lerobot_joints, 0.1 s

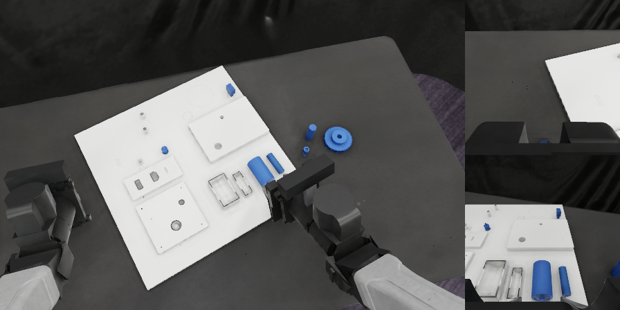R joints 11 86 29 35 -3 -1, 387 -166 62, 90 23 -38, 24 -97 0, 48. L joints -2 110 60 14 1 1, 485 230 26, 81 -4 -58, -6 -100 0, 7. Camera 159 -2 780, 40 -13 -91, -29 -96 1
{"right_j1.pos": 11.2, "right_j2.pos": 86.2, "right_j3.pos": 29.2, "right_j4.pos": 34.9, "right_j5.pos": -2.7, "right_j6.pos": -1.2, "right_grip.pos": 64, "left_j1.pos": -2.2, "left_j2.pos": 109.8, "left_j3.pos": 59.8, "left_j4.pos": 14.4, "left_j5.pos": 0.8, "left_j6.pos": 0.8, "left_grip.pos": 9}

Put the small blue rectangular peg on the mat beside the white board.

{"right_j1.pos": 11.2, "right_j2.pos": 86.2, "right_j3.pos": 29.2, "right_j4.pos": 34.9, "right_j5.pos": -2.7, "right_j6.pos": -1.2, "right_grip.pos": 64, "left_j1.pos": -2.2, "left_j2.pos": 110.4, "left_j3.pos": 60.4, "left_j4.pos": 15.3, "left_j5.pos": 0.7, "left_j6.pos": 0.2, "left_grip.pos": 0}
